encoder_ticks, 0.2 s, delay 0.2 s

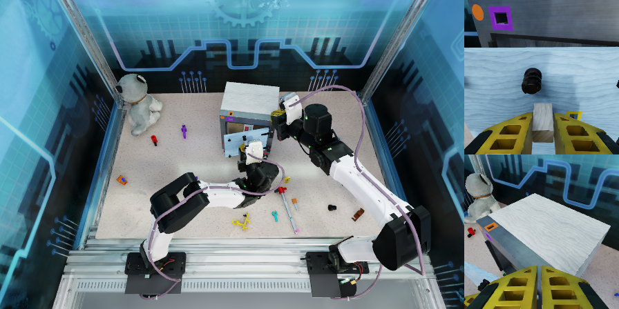R joints 24 79 66 -5 -9 -4, 398 -93 306, 78 54 -32, 57 -82 0, 0. L joints -60 114 64 33 -71 -16, 367 -8 170, 97 20 -10, 20 -98 -1, 15. Camera -151 34 984, 51 1 -86, 0 -100 -1
2323,2948,2797,1988,1945,2007,0,1371,3347,2772,2429,1245,1864,15

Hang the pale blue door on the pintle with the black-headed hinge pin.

2327,2968,2774,1950,1966,2002,0,1371,3347,2772,2429,1245,1864,0
